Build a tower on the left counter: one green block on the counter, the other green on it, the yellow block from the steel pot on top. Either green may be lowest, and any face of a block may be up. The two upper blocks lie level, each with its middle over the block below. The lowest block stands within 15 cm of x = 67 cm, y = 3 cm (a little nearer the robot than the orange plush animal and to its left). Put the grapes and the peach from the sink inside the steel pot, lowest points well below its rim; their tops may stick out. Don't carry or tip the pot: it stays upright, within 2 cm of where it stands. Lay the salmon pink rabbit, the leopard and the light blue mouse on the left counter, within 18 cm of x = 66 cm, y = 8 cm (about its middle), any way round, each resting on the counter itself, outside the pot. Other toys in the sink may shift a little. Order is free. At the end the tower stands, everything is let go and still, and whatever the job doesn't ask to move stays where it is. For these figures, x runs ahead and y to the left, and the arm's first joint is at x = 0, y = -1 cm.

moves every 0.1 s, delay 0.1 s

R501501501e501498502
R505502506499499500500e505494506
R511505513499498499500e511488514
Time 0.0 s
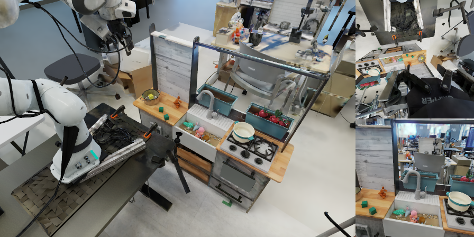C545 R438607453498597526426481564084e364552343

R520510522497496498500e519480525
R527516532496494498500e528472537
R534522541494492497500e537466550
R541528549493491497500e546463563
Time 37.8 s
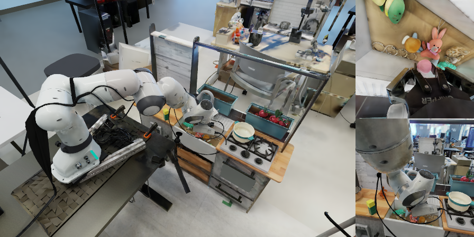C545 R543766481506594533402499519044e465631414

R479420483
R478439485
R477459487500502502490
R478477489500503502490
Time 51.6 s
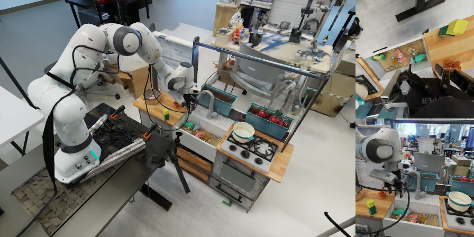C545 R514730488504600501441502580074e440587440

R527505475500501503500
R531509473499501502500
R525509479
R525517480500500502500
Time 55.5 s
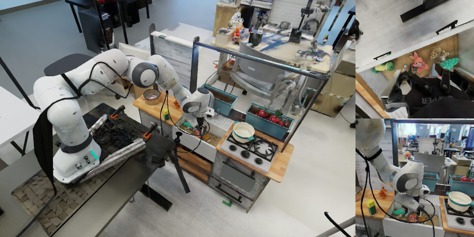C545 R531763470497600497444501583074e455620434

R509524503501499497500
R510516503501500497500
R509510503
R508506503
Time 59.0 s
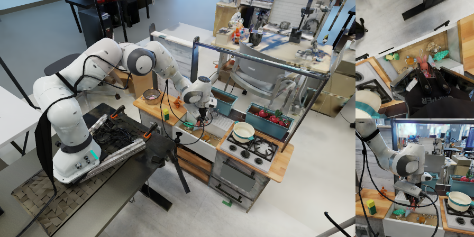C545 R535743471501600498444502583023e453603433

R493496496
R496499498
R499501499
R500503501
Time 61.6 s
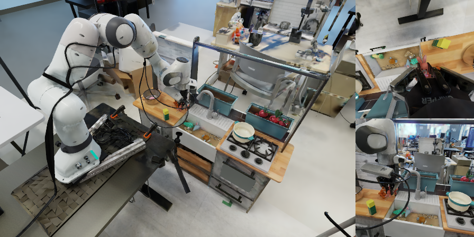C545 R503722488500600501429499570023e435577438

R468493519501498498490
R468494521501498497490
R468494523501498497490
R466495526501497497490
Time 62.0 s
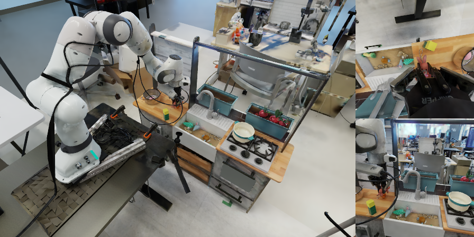C545 R494722496500600502426498567023e431576440

R472495521501498497490
R474502521501498497490
R475510521501498497490
R474517523501497497490
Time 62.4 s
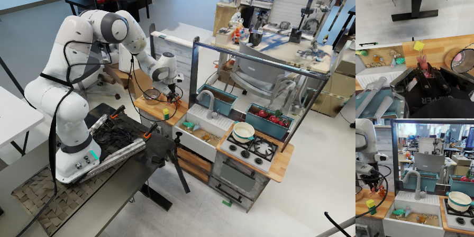C545 R485722504500600504424498564023e427576443

R480517518501498497490
R486528516501498497490
R492536516501497497490
R496543517501497497490
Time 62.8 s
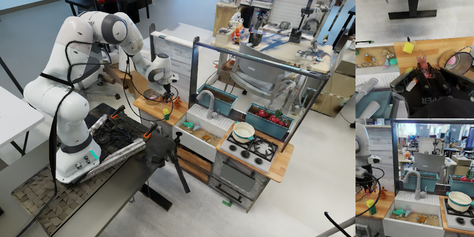C545 R477727508500600505421497562023e425579446

R499540516501497497490
R501538515501497497490
R502533513502498497490
R503529511502498498490
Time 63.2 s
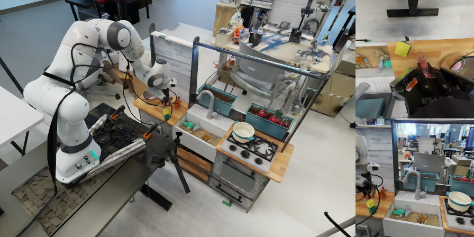C545 R475736510501600504420498560023e426586449

R503524510502498498490
R504520509502498498490
R504517509502498498490
R504515508
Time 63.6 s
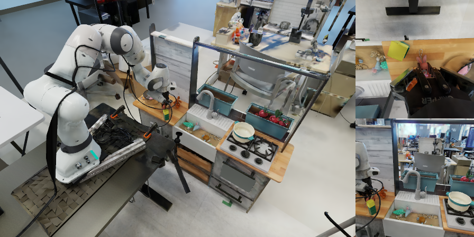C545 R475744511501600504419499559023e427592451

R504512507
R504511507
R504510507
R503508505502499499528
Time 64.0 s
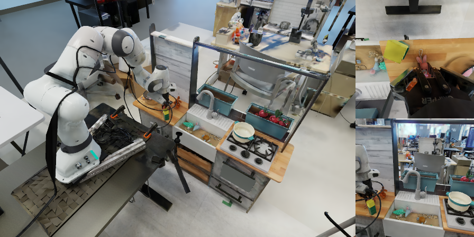C545 R475746512502600504419499559023e428594452

R501507504502499499528
R501505504502499499528
R501504504502499499521
R502503505502499499512
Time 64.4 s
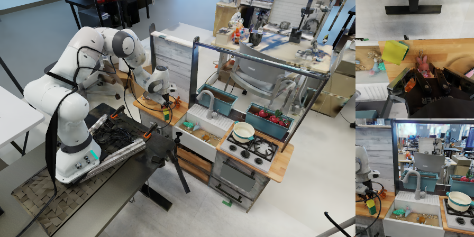C545 R475748511502600504419499559039e428595452

R502503505
R502503504
R502503505
R502503503
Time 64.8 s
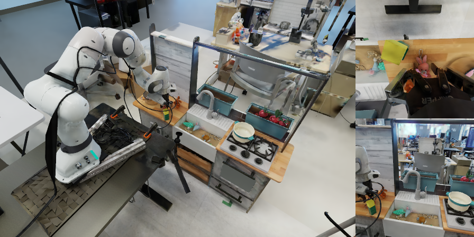C545 R475748512502600505419499558052e428595452

R502503502
R501502502
hold
hold
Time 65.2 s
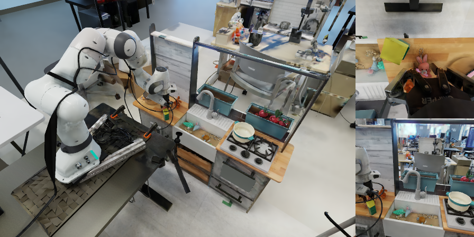C545 R475748512502600506418498557052e430596451

hold
hold
hold
hold
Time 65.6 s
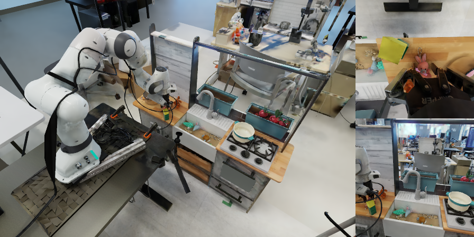C545 R475749513502600506418498558052e430596452

R499487498
R499474498
R502451495499495500500
R505431490499491501500
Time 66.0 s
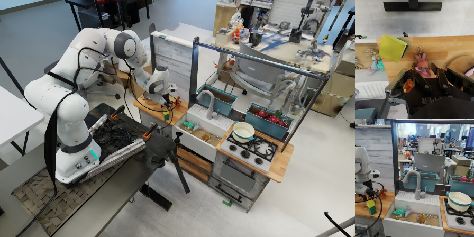C545 R476747514503600507418498558052e430595451

R517425473497488502523
R528427458496486504523
R522447458496489504521
R522465456497489504512
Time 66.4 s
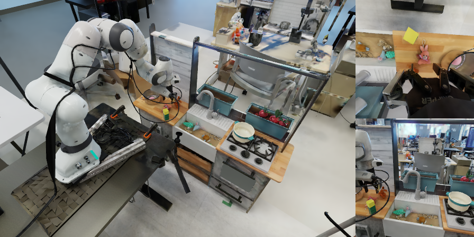C545 R484730512503600507414499551067e431584446

R519480459497489504500
R519487461497488504500
R513489469498490504500
R516491470499490504500
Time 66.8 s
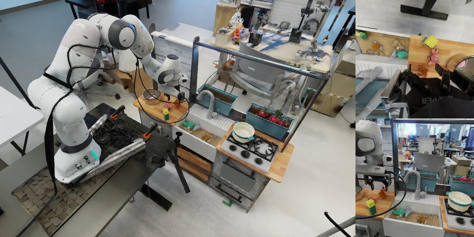C545 R494724502502600505410499544075e435579439

R519491470499490504500
R524492468499489504500
R520492474499490504500
R521499476499490504500
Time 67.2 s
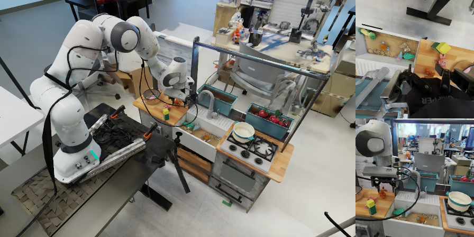C545 R502724493500600504407499537075e440579435

R522506477499489504500
R525513476499489504500
R520514482499490504500
R518524485500490504500
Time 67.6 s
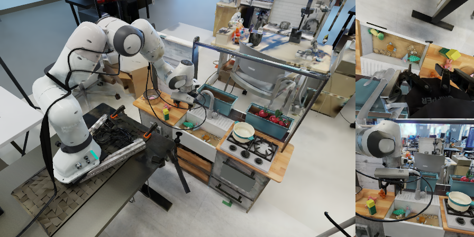C545 R509725486499600503405498531075e444580432

R516531488500490504500
R515537489500489504500
R513533492500490504500
R509531495500491503500
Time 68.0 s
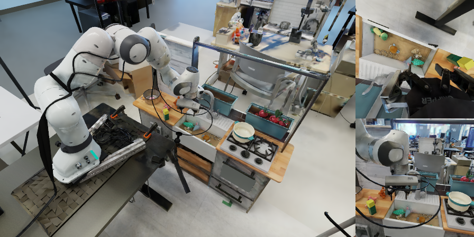C545 R516734480497600502403497524075e450587430

R505527499500492503500
R503524502500493503500
R502520503500493503500
R501517503500494503500
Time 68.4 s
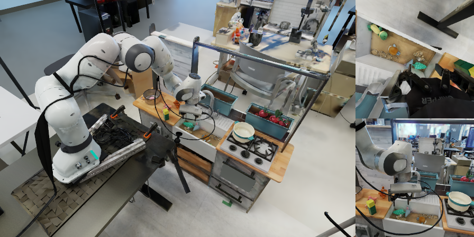C545 R518742478496600501402496519075e453595430

R501513501500494503500
R501511501500494502500
R501509500500495502500
R500508500501495503500
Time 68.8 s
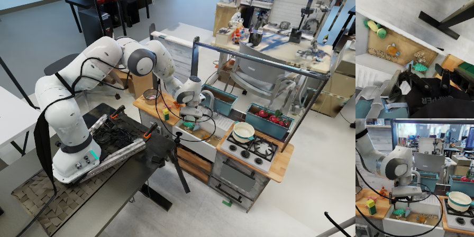C545 R518747478496600501401496516075e454600431

R500508500501495503500
R500507500501495503500
R500504501500496502500
R499501501500496502500
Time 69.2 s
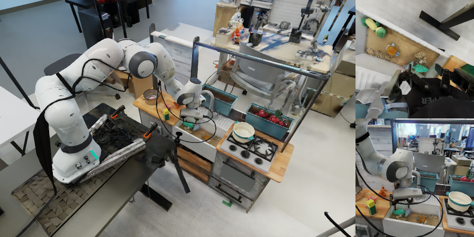C545 R519750478495600501401495515075e455602431

R498500502500497502500
R498499501500497502500
R498499501500497502500
R498499501500497502500
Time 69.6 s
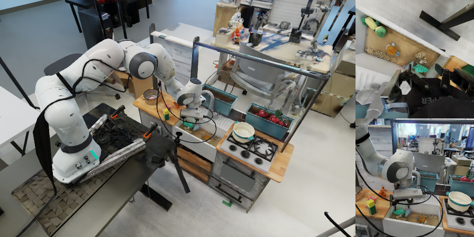C545 R519750478495600501401495514075e455602431

hold
hold
hold
hold
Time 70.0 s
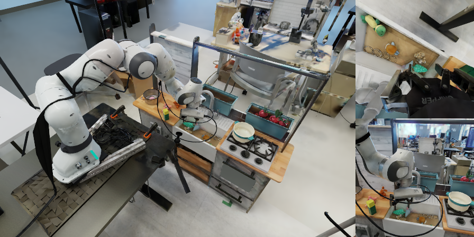C545 R518750478494600500401494512075e455603431

hold
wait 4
R501514501
R502529501
R502540501500501500500
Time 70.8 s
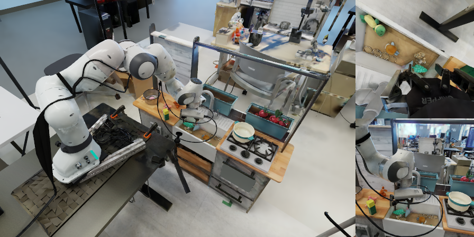C545 R518751478494600500401494511075e456604431

R502547501
R503550503
R504542504
R506534505
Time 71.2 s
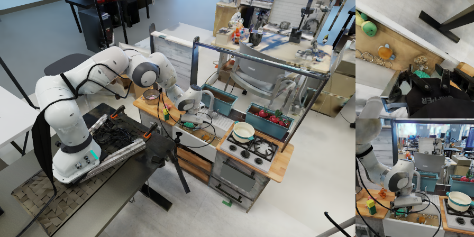C545 R517763477492600499401492512075e457614431

R507523506
R507516506
R506510506
R505507505
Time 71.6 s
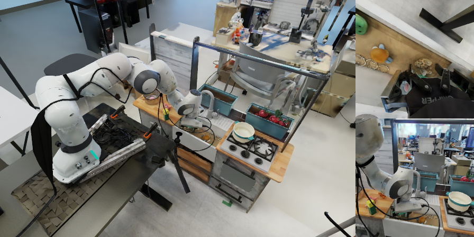C545 R517771477492600499401492512075e457622431

R504504504501501498460
R504503503500501499460
R503502503500501499460
R503501502500501499460
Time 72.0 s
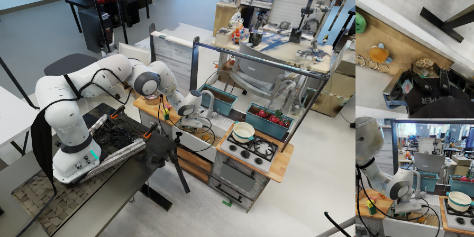C545 R518772478493600500401493512058e456624431

R502501502500501499460
R501501501500501499460
R501501501500501499464
R500501501500501499473
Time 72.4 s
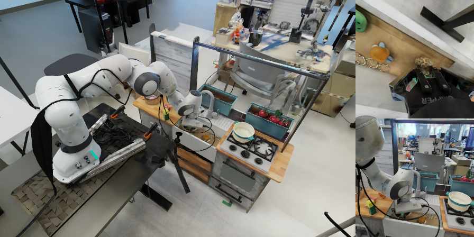C545 R518772478493600500401493512025e456624431

R500501501500501499476
R500501501500501499476
R501500501500501499476
R501500501
hold
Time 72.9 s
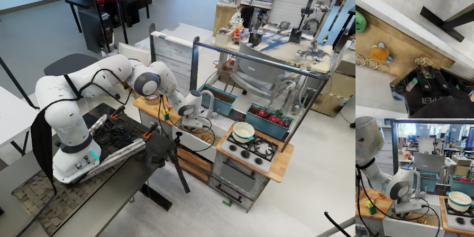C545 R518772478493600500401493512023e456624431

hold
hold
R499492498
R498483497
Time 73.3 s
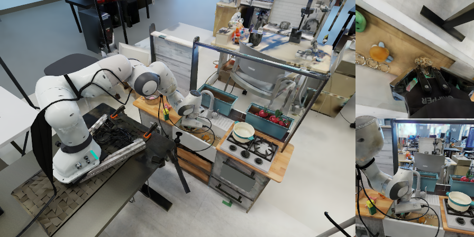C545 R518772479493600501401493513023e456624431

R497468496
R496454495
R495438494
R493428492
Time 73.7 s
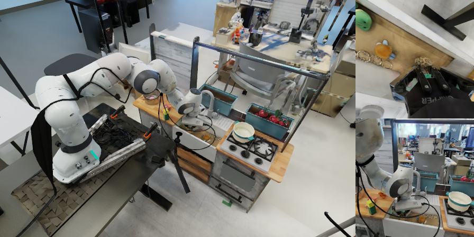C545 R520767480495600502401495513023e456620431

R490423490498500502490
R487422487497500503490
R484441485497500504490
R482461484497500504490
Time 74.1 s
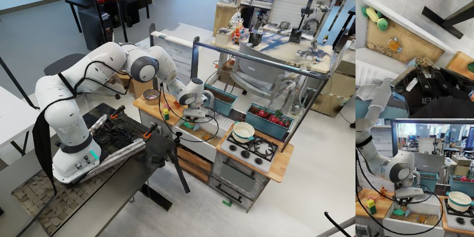C545 R523749482497600503401496513023e456606431

R482479484497500504490
R484490484497499503490
R486493486497499503490
R489492488497499502490
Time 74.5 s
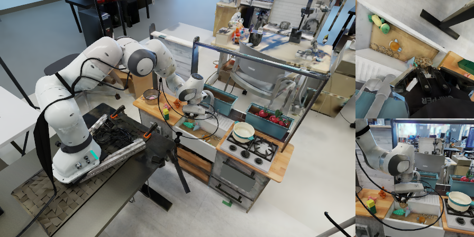C545 R521744481495600502401495513023e455599430

R491490491
R494491494
R496493497
R498497498
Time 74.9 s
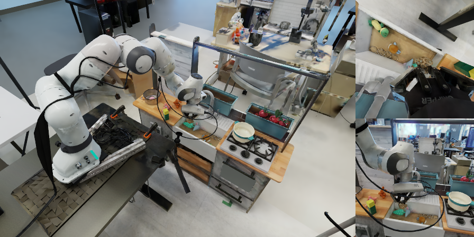C545 R519742478494600500401494513023e454596430

hold
R501503500
R501503500
R502503501
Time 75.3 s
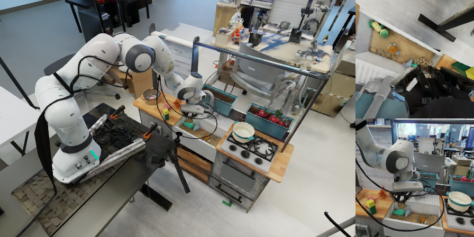C545 R518741478493600500401494513023e453595430

R502503501
R502503501
R502503501
R503503501
R503503501
R488493508501508499490
R474483514503516498490
R463483523503520497490
R456484528504522497490
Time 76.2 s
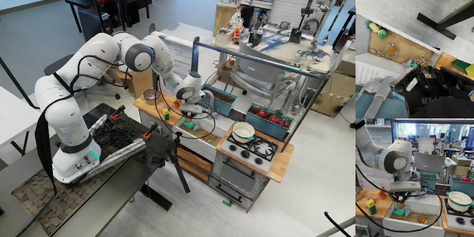C545 R516741479494600500402494517023e453594430

R455486529503521497490
R463491531503521497490
R470494533503522497490
R477497533503521497490
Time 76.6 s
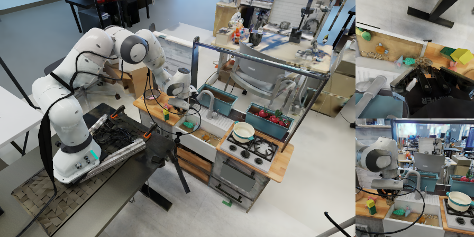C545 R503739491498600504407497537023e445590437

R486497523503516497490
R492506516503513498490
R496513511503512498490
R499519508503511498490
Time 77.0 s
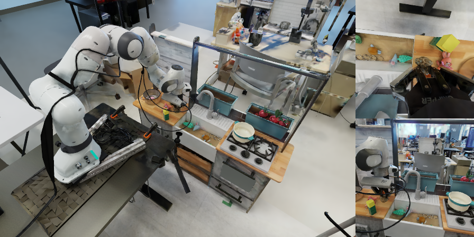C545 R497739500501600505413498549023e440590442

R500520508502510498490
R501519508502508499490
R503516509502506499490
R504514508502505499490
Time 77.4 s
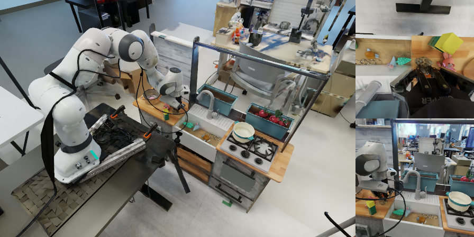C545 R496744500502600505416498554023e440594443

R505511507502504499490
R505510506502504499490
R505510506502504499490
R503508505502504499530
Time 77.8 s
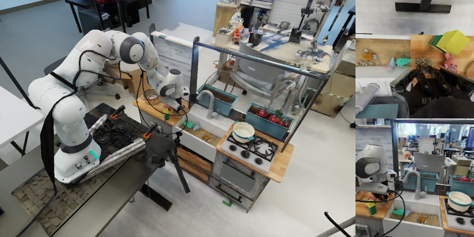C545 R496746501502600505416498555023e440596444

R502506503502504499530
R502504504503503499530
R502502504503503499523
R502502504502503499515
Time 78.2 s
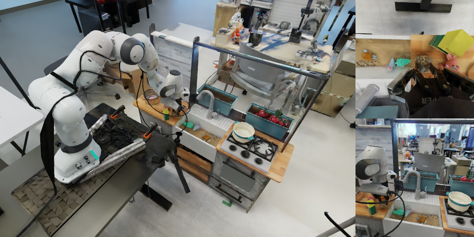C545 R496748501502600505416499555043e440597444

R501502504502503500506
R501502503502503500500
R501502503502503500500
R501502503502503500500
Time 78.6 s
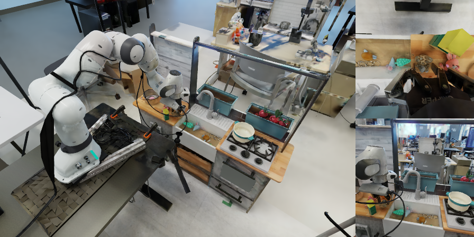C545 R496748501502600506417499556053e440597445

R500502503
R500501503
R500500503
R500500502
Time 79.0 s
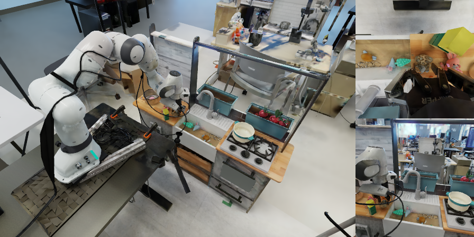C545 R496748501503600507418498558053e440598445

hold
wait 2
R499489499
R499478498
R510465494502499498500
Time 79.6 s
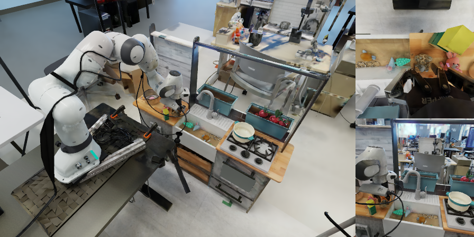C545 R496748502503600507418498558053e440597444

R520453488504499497500
R530457479505498497500
R536466472505498498500
R536477470505498498500
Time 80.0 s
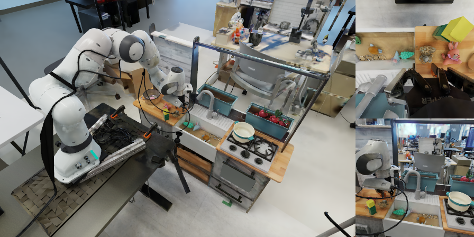C545 R503740503507599511418499558053e441594443

R536487472506497498500
R535493475506497498500
R534495479506497498500
R536503482506497497500
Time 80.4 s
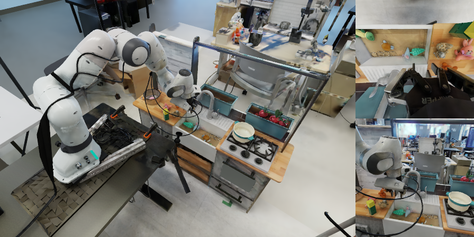C545 R517736494510598517418498557053e449592434

R537510486506497497500
R535516489506497497500
R527516494505497498500
R519519498504497498500
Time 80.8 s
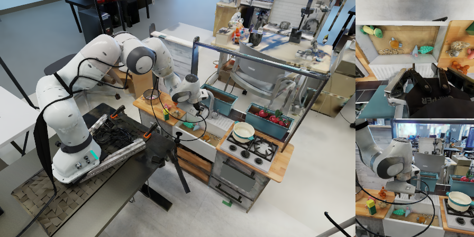C545 R527737488512597522418498557053e455595428

R513520501504497498500
R509520503504497497500
R508518503503497498500
R508515502503497498500
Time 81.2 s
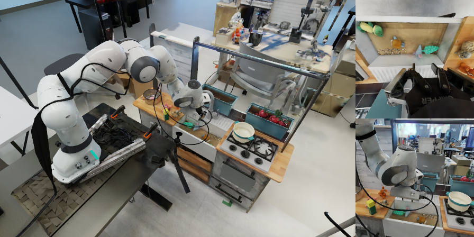C545 R531743487513596525417497556053e459602425

R508511502502497498500
R507509502502497498500
R507508501502497498500
R506508501502497498500
